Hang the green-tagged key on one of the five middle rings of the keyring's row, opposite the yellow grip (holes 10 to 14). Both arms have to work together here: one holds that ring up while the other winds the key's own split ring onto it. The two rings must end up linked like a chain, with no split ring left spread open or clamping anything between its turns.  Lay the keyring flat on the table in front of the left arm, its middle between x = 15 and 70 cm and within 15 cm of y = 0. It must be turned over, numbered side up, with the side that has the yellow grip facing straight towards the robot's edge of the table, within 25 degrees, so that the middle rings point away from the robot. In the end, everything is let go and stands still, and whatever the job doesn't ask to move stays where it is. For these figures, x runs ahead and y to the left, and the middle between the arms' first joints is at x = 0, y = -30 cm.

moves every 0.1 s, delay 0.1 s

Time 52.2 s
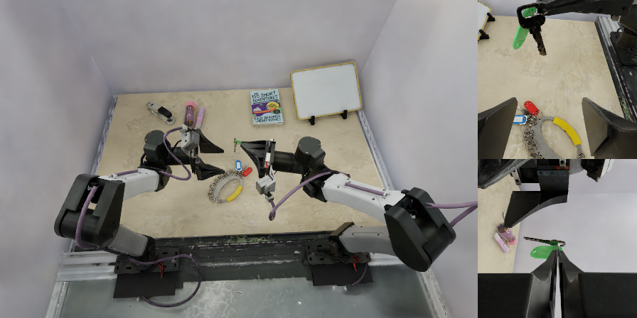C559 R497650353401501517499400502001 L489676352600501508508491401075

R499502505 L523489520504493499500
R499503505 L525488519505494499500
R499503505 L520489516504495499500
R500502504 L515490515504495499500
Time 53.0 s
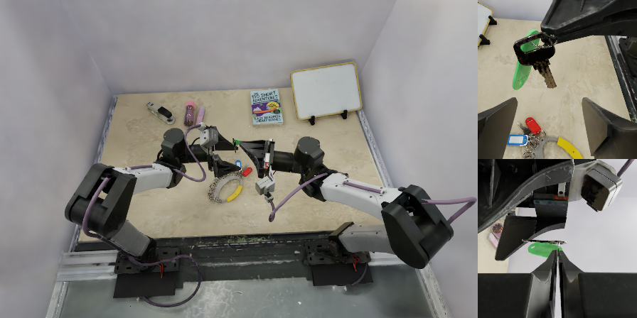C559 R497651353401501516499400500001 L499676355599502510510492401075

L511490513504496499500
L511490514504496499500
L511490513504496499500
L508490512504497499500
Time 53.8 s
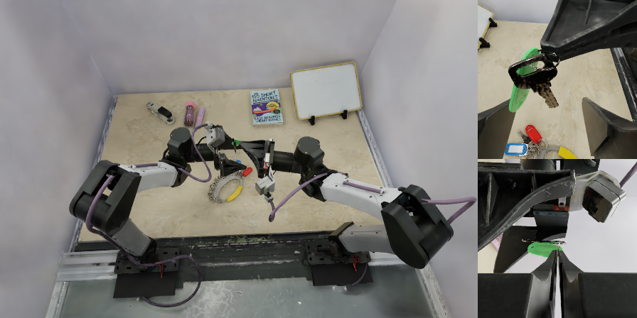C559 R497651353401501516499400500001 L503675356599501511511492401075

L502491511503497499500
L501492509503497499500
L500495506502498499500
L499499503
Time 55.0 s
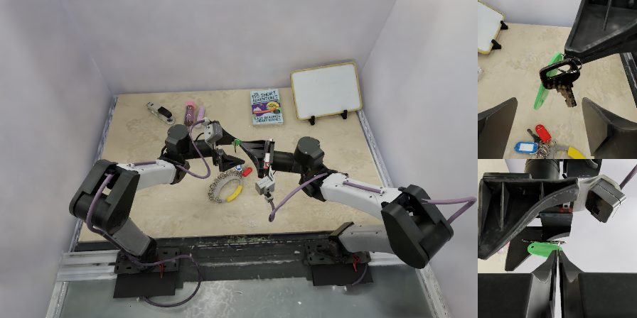C559 R497651353401501516499400500001 L497675361598501517517493402075

L462494483502504499500
L470494481502505499500
L465495482502504500500
L464497481501505500500
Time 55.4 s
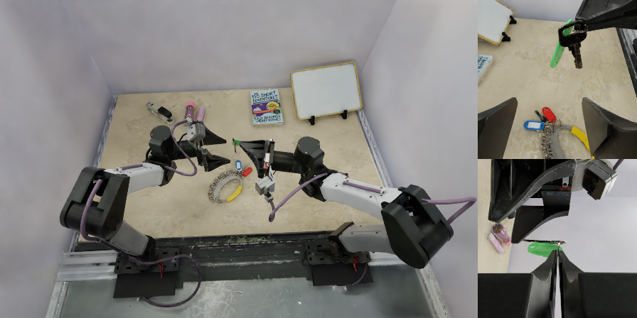C559 R497651353401501516499400500001 L487673361598500519519495402075

L470500481500505500500
L477499483493505499460
L488498482485506499460
L494496482478506498460
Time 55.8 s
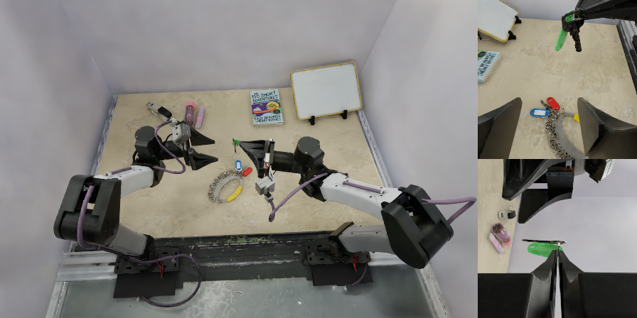C559 R497651353401501516499400500001 L479672359598500517517493402036

L496493485473505498480
L497489488470504497484
L498486490468503497494
L498487491467503497500
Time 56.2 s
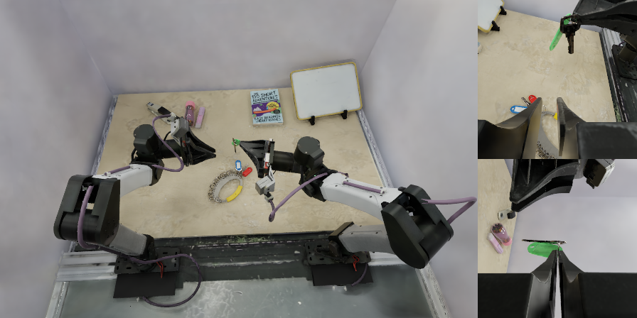C559 R497651354401501516499400500001 L479670357599500515515472405017

L498489491466503497500
L498490491465503497500
L498491492465503498500
L498492494464502498500
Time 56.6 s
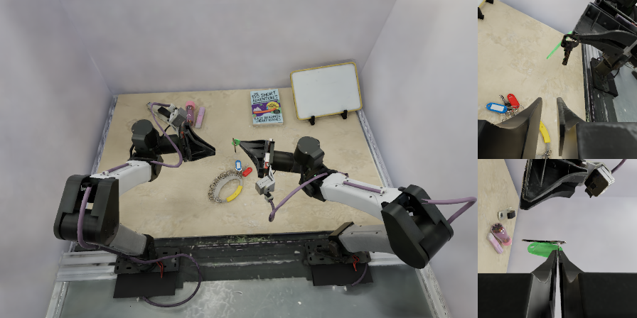C559 R497651354401501516499400500001 L479666356599500515512447416017

L498493494464502498500
L498494494463502498500
L497494494463503498500
L497493495464503498500
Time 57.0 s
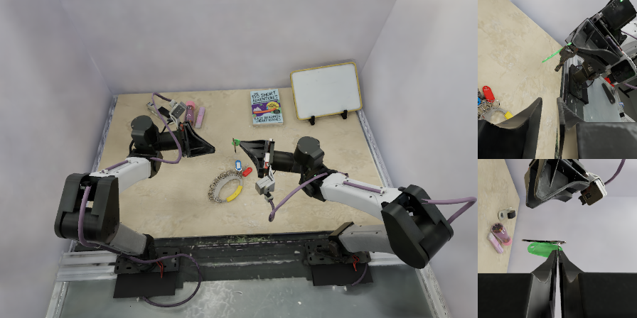C559 R497651354401501516499400500001 L479664356599501515510425434017

L497492495465503497500
L497492494465502497500
L498491494465502497500
L498488495467502497500
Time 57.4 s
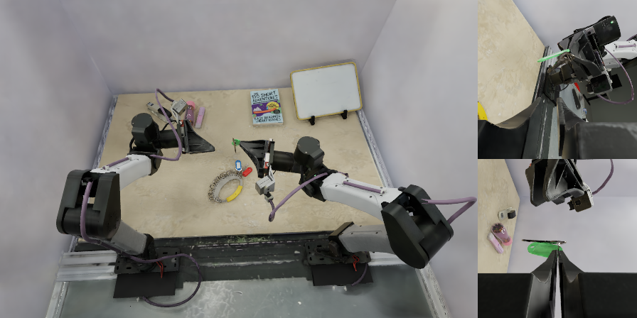C559 R497651354401501516499400500001 L479662355599502514507408461017

L498487496468503497500
L497487497468503497500
L497488497469503497500
L504490497475502498500
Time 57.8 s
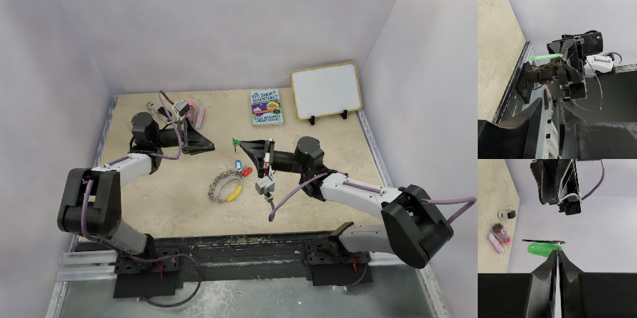C559 R497651354401501516499400500001 L479658355599502513503401489017

L510492497482502499500
L513494497489502499500
L514497498492502499500
L513499499494501500500
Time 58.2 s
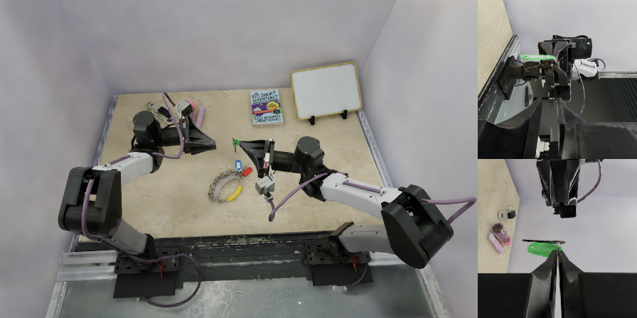C559 R497651354401501516499400500001 L482656354599502511502400501017

L511500501496500500500
L511498501
L511498501
L511500501
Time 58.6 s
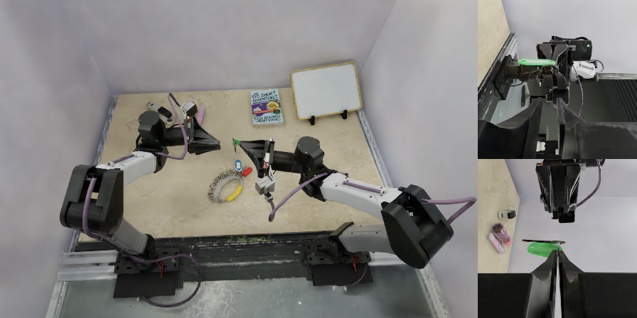C559 R497651354401501516499400500001 L485656354599502510501400502017

L509500501497500500500
L505500501497500500500
L503500500497500500500
hold
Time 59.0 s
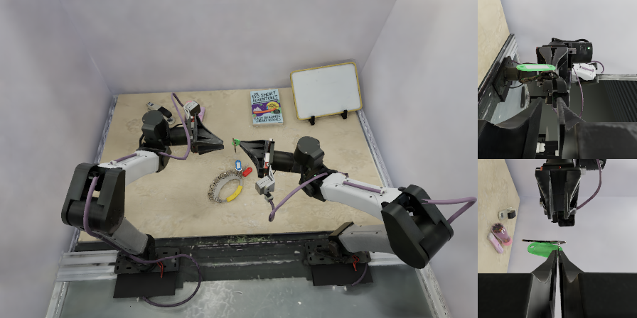C559 R497651354401501516499400500001 L486656355599502511501400502017

hold
hold
hold
hold
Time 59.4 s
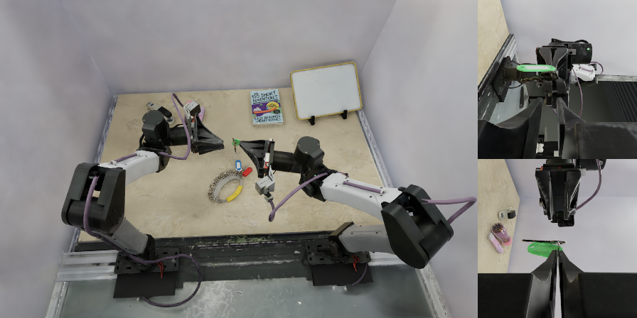C559 R497651354401501516499400500001 L487656355599502511501400504017

hold
hold
hold
L502500506500500500492
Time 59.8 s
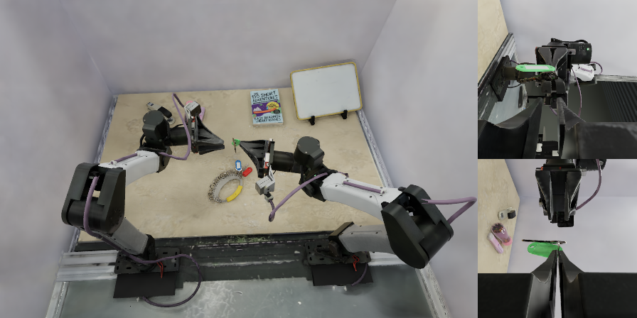C559 R497651354401501516499400500001 L487656354599502510501400504017

L503500512500500500493
L505500516500500500495
L506502515
L504503509
